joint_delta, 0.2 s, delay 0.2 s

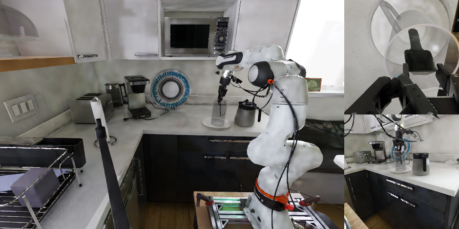R joints -5 15 11 -84 6 100 -86, 643 81 219, 0 15 -99, -100 2 1, 44. Camera -516 425 559, 92 2 -38, 3 -100 0

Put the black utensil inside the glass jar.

R499497496454491542489460
